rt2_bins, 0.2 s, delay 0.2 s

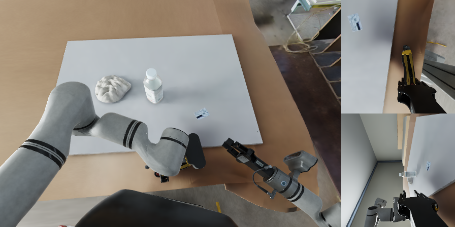R 306 -145 182, 47 88 0, 0 0 -100, 34. L 198 54 54, -4 10 -99, -92 -38 0, 43. Camera 132 7 721, 41 9 -91, 21 -98 0

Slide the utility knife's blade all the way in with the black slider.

0 128 128 128 128 128 128 114 128 128 120 128 128 128 255
